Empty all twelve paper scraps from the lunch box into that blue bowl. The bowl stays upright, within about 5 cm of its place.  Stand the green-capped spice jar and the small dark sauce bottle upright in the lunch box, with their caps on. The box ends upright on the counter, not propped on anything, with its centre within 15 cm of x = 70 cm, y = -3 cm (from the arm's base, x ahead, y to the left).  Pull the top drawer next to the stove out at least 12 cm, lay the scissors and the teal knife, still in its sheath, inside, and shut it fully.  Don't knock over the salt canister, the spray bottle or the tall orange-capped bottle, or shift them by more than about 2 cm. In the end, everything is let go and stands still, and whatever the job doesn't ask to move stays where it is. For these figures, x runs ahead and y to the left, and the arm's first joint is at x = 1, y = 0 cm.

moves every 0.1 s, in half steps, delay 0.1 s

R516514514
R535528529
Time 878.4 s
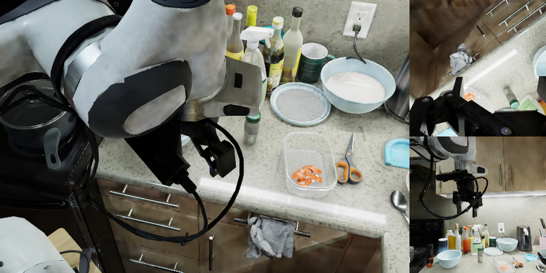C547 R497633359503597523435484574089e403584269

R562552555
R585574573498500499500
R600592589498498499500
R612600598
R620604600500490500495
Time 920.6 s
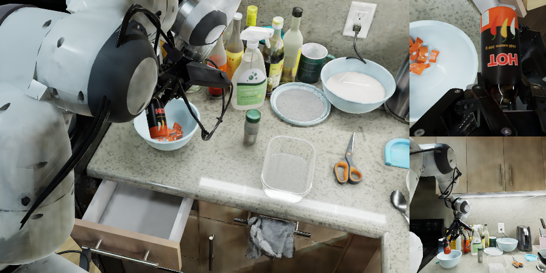C547 R469681438448584486431449449042e460577348

R663486486551528500490
R664492491553534495490
R666500491554538491490
R667504494555542487490
R667504494556544485490
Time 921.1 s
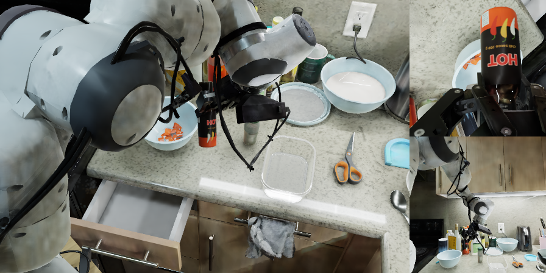C547 R502682434450583525420466451042e464573338

R669504495556544485490
R671502495556544483490
R676502499556542483490
R668504505552538484490
R661508511547534486490
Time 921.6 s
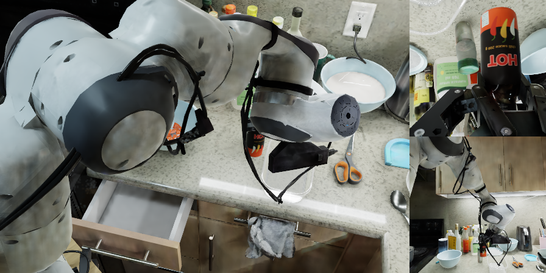C547 R534685428472569566405488471042e469573333

R635508519538526488490
R614504526533520490490
R581496536522510493490
R555488542515502494490
R536484544510496495490
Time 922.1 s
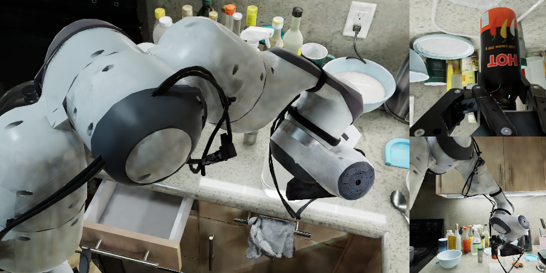C547 R552689424489556582401497488042e476576333

R529480544508494496490
R526480543508494496490
R524482540508494496490
R521484537507494498490
R519486532505496498490
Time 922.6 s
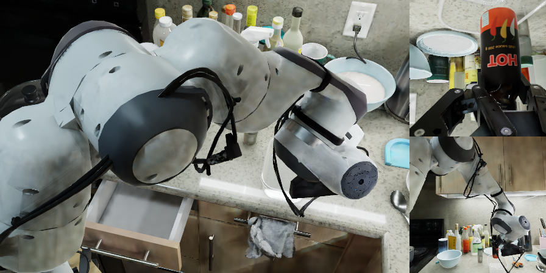C547 R554688426489555583401498488042e478577334

R516486522
R511488512
R503490503
R499494497
R498496495
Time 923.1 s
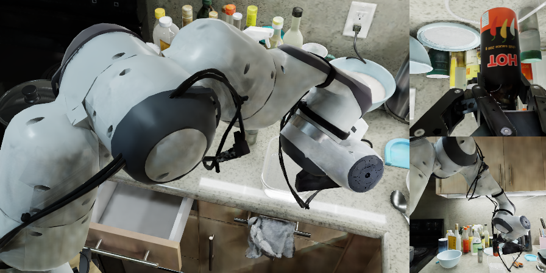C547 R556687430488553584401500486042e480579335

R496498494
R496498494
R496498494
R496498494
R496498494
R495498496
R495498496
R494496498
R494496498
R496496499
R498496499
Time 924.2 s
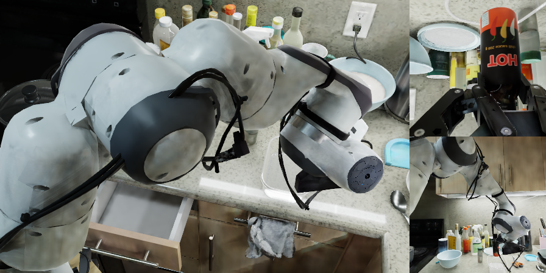C547 R556687430488554584401500486042e480579335

hold
hold
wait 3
R501528504
R499554508
R503582510
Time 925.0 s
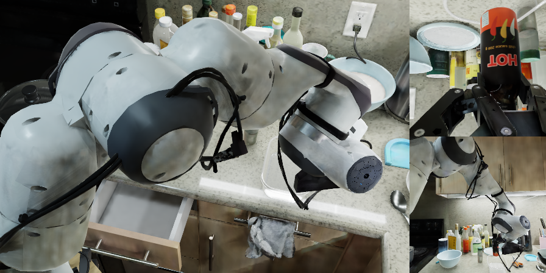C547 R555687430488553584401499487042e480580336

R508604513
R513600513
R517586512
R522566516
R524552517502498494490
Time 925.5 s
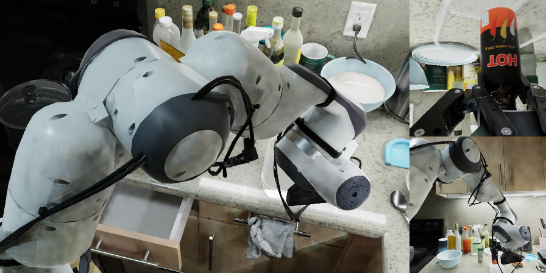C547 R554701429487553584401497487042e484584339

R522536516502498494490
R520526515502498494490
R518520515502498494490
R516516514
R516516514502498494533
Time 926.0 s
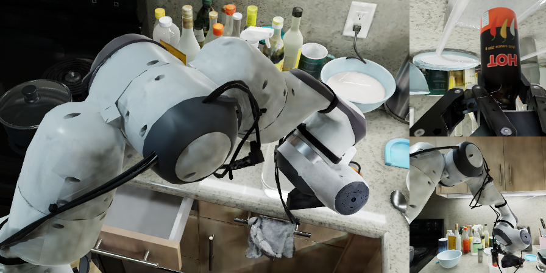C547 R554704430488553584401498487042e486586340

R514516513501498496533
R513516511501500496533
R511516506499500497524
R506516500498500499514
R506512496
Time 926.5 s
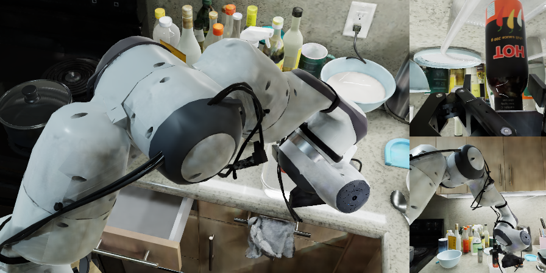C547 R556705432488553584401500486075e488587341

R502506494
R499502496
R497498497
R496498499
R496498499
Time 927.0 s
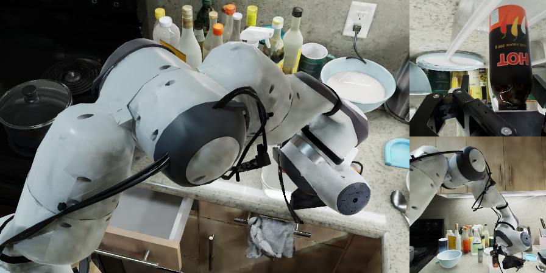C547 R557706432488553584401500487075e489588341

R497498497
R497498497
R497498497
R497498497
R497496497
R497496497
R499496497
R496482475
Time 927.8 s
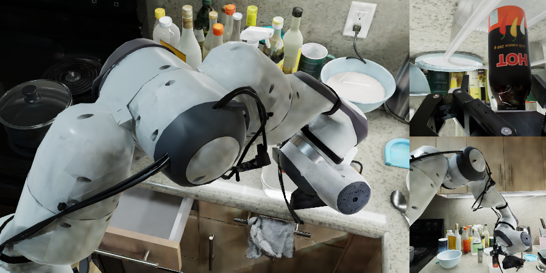C547 R557706432488553584401500486075e488588341

R493468451
R480450430496506501500
R463436416493510502500
R424428425482518504500
R394428440470526507500
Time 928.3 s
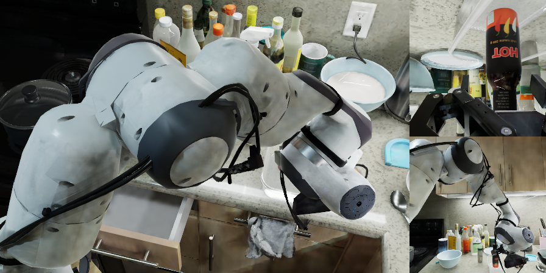C547 R557701424491556583401501488075e484583337

R360440471460524512500
R339452495457522515500
R354468524458518513500
R383482538461518510500
R430496569465518503495
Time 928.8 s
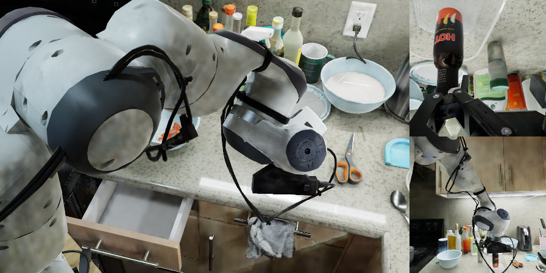C547 R534692423498576565400495502075e464571332

R468508595468520500495
R492526609473520497500
R510540620478518497500
R517562603485514499500
R523576582491512501500
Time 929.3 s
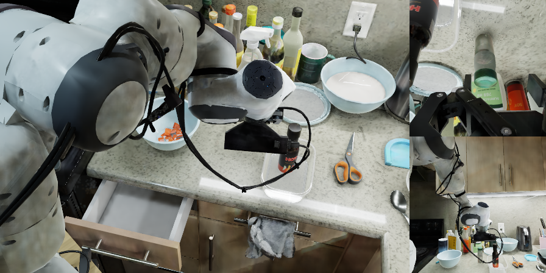C547 R528691438505585552400500510070e460571336

R523568550495508502500
R521550531497506503500
R514530520497506503500
R508516513
R505512510
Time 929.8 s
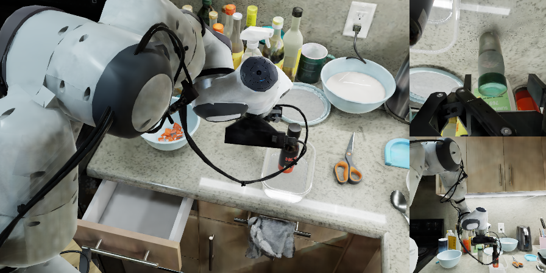C547 R530698445507586550401501512070e465577345

R504512508
R502514505
R501514504
R499510504
R499504502
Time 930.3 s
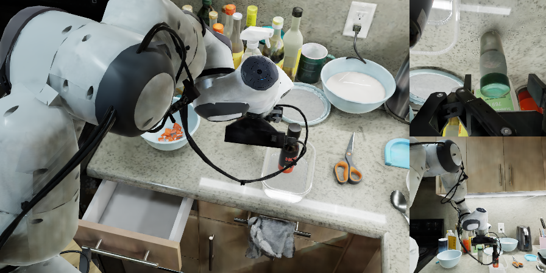C547 R531700446507587549401500514070e465577346

hold
hold
R501496498
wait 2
R496498499
R496498499
R496498499
R496498499
R499514508
R504532520
R505546529
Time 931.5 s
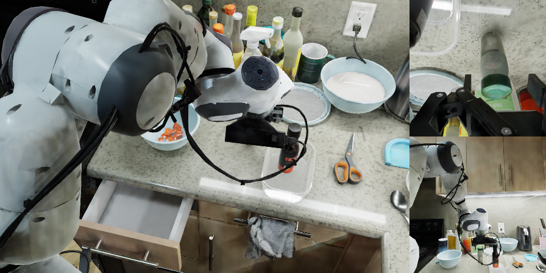C547 R531701447507587549401500514070e466579348

R507556536
R510558539
R514556539
R515540530
R513526524
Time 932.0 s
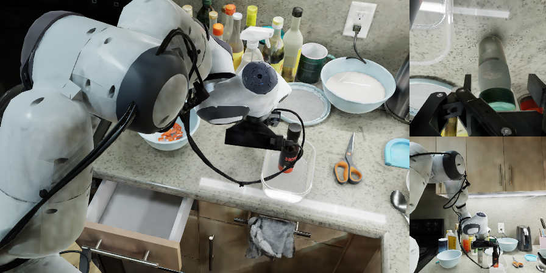C547 R531708451506588547401499514070e469583352

R511514517
R509506511505500498500
R508504509505500498460
R506504506505500498460
R507506504503500497460
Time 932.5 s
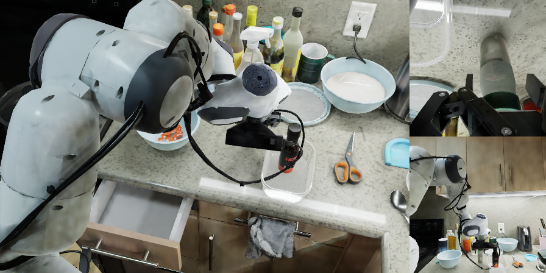C547 R531710453506587548401499514061e470585354

R506506502503500499460
R504504501501500498460
R502504501500498500460
R498474495500500500460
R495446490500500500460
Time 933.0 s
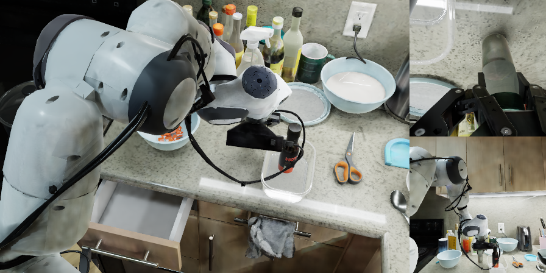C547 R532710453507587549401500514040e471585354

R483412463499500502490
R470382435
R451366390496502507490
R435360355494502511490
R449380328494504513490
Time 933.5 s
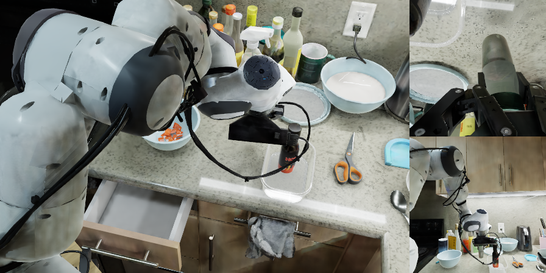C547 R533698448508586550401502513040e467579347

R469402314494506513490
R507440312494508513490
R541470319494508511490
R570498357496508505490
R587514394500506500490
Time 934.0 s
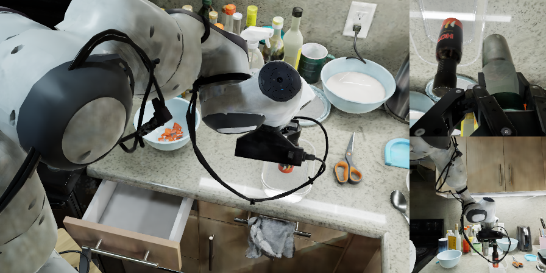C547 R539686417508587548402498519040e458568329

R578520444501504498490
R568524481503502499490
R542514506
R523506514
R511496512
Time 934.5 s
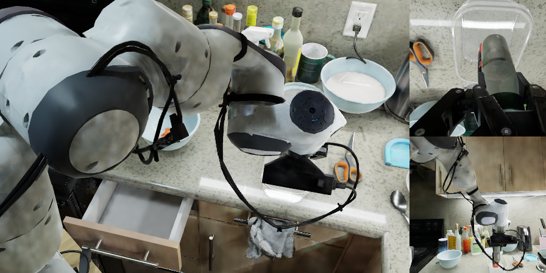C547 R551691409511587547402501521040e462569329

R504488508
R499484504
R497484501
R496486501
R494488500
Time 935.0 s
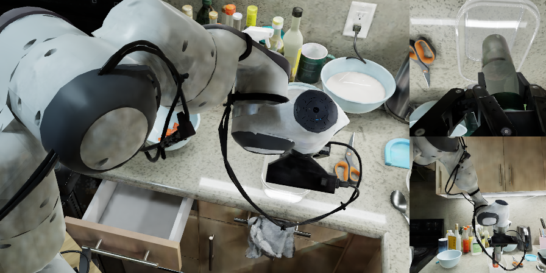C547 R553691410511587548402501521040e464570331

R492490499
R492492499
R492494499
R492496499
R494500498
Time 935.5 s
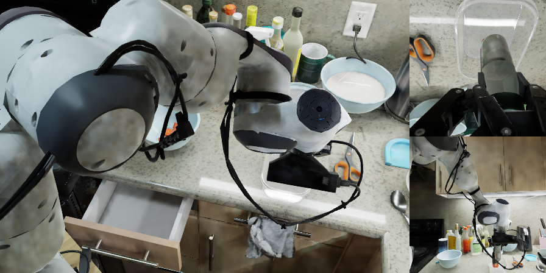C547 R553690411510587549402500520040e464570330

R495502496
R496504494
R496504494
R497502497
hold
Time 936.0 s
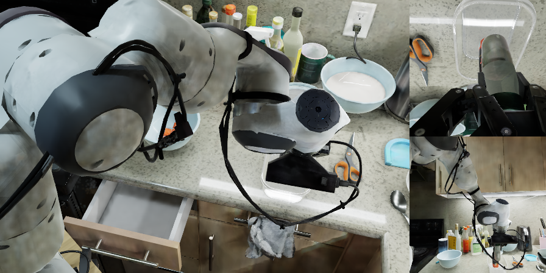C547 R552690411510587549402500520040e463570330

hold
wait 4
R500528500
R500554500
R504582501
R511604504
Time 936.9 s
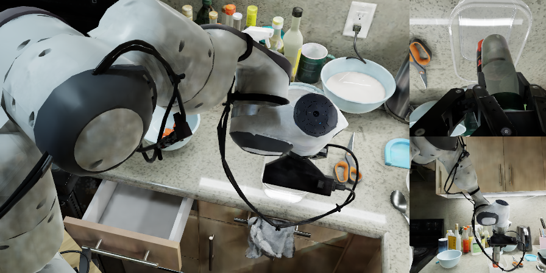C547 R550692410509586550403498522040e464570331

R517600506498496495490
R520588509498496495490
R526566511498496493490
R530552512500496494490
R528534512500496494490
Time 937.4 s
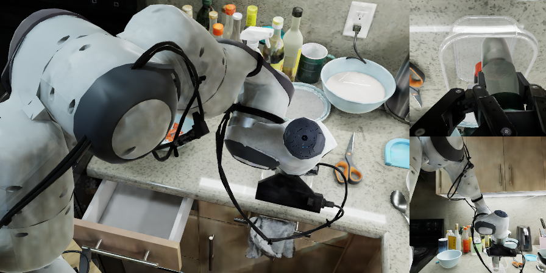C547 R549706410509587549403498523040e469574337

R526524509500496494490
R525516508500496494490
R525514508499496496490
R523514508499494496528
R523514508499496496528
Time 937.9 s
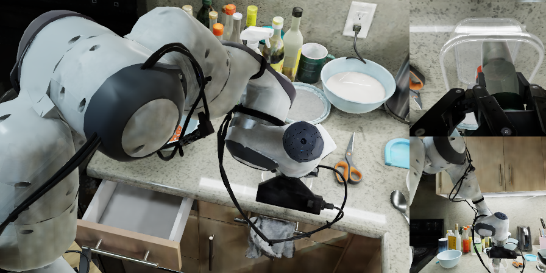C547 R550708410510587549403498523040e471576338

R520514505499496496528
R514514503499498497519
R506512500500498500510
R500508500
R498502499
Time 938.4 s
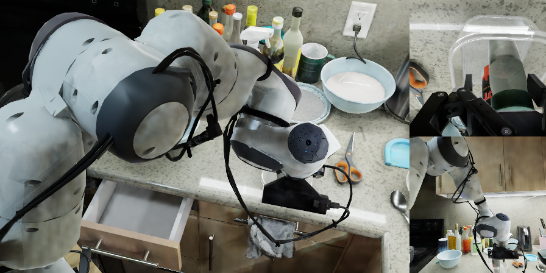C547 R553710411511587549402500521068e473577339

R496498501
R496496501
R496496499
R496496499
R496496499
R496496499
R496496499
R496496499
R496496499
R487474487
R481452475
R482428466
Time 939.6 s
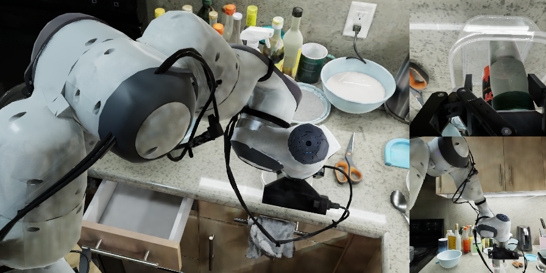C547 R553709411511586549402500521068e472577339

R482412460502500505500
R505410472504502512500
R529416484506502519500
R564446492490506524509
R594474498474508527509
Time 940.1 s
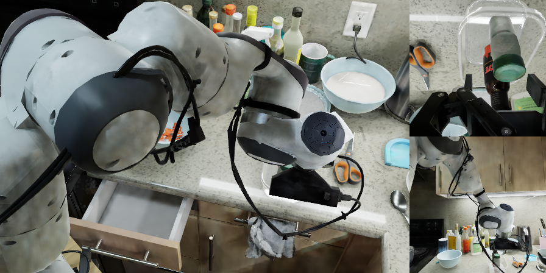C547 R556693408507585552402496520070e469573333

R626510509457512527516
R650544520444514527509
R658588539445516519509
R661622555450514510500
R644644568457512502500
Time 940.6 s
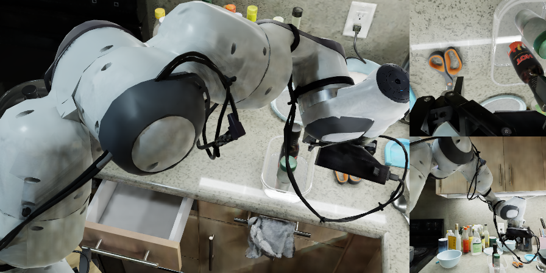C547 R577693410496595531404487527089e481584340

R629650574465508497500
R600640566472506495500
R579624554477506494500
R554604540480506495500
R537590528485504495500
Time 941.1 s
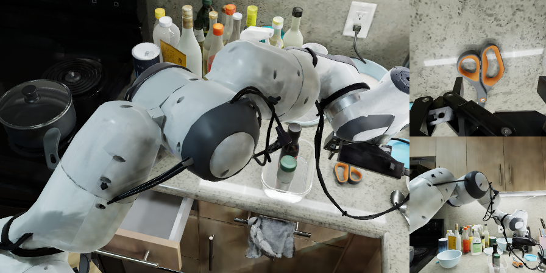C547 R593715421497598520405491530088e495606354

R524562517487504495500
R516540508489504496500
R512522502489504496500
R509514499489504496500
R508514496488506498500
